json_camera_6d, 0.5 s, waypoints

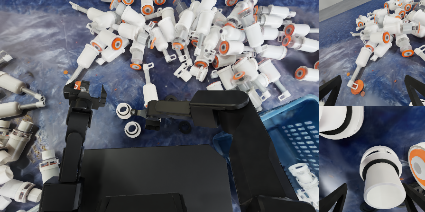R -27 64 894, -2 28 96, 11 -95 28, 84. L -278 -83 702, -6 -79 61, 94 16 30, 99. Camera 955, 5 -26 -96
{"right": {"position": [-0.027, 0.064, 0.894], "rotation": [-0.993, -0.116, 0.010, 0.114, -0.952, 0.284], "gripper": 0.084}, "left": {"position": [-0.278, -0.083, 0.702], "rotation": [0.335, -0.596, -0.729, 0.940, 0.161, 0.300], "gripper": 0.099}}

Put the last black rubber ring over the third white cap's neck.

{"right": {"position": [0.020, 0.000, 0.818], "rotation": [-0.992, -0.128, -0.013, 0.119, -0.955, 0.272], "gripper": 0.084}, "left": {"position": [-0.278, -0.083, 0.702], "rotation": [0.335, -0.596, -0.729, 0.940, 0.161, 0.300], "gripper": 0.099}}
